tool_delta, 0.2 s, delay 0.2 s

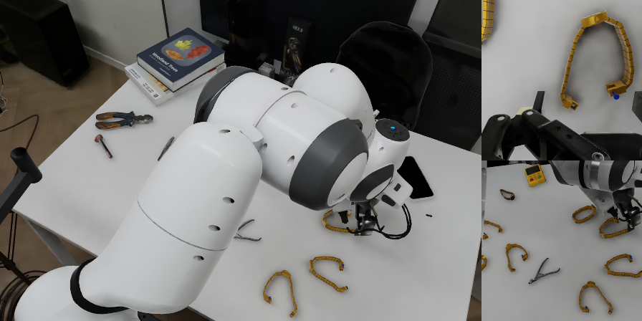R 296 935 534, -1 100 -2, -6 2 100, 89. Camera 962, 0 79 62, 100 0 0

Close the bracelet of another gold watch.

R494507520499498500500
